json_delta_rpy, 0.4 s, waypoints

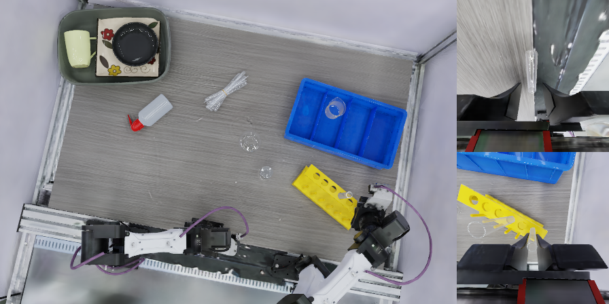R 216 -422 125, 61 0 -79, 0 -100 0, 15. L 52 46 20, -1 -17 -99, -100 1 0, 48. Camera 147 -22 1526, 12 1 -99, 18 -98 1

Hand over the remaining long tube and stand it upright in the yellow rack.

{"right": {"position": {"x": 2.0, "y": 0.3, "z": -2.0}, "rotation": {"roll": 0.0, "pitch": -0.5, "yaw": -0.5}, "grip": 0.00}, "left": {"position": {"x": 0.2, "y": -1.1, "z": -3.7}, "rotation": {"roll": 0.0, "pitch": 0.0, "yaw": -0.5}}}
